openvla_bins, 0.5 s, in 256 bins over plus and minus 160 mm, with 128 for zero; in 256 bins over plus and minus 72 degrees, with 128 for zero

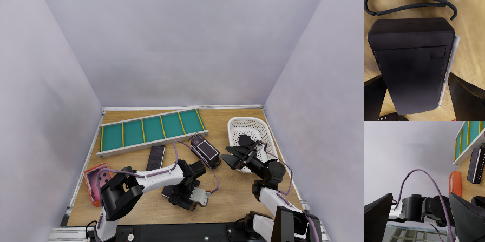R 193 134 724, -73 -59 34, -5 54 84, 85. L -12 361 820, 9 76 64, -42 61 -67, 86. Camera 887, -1 -62 -78

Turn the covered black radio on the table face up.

128 128 128 128 128 128 254 128 129 129 133 130 127 255
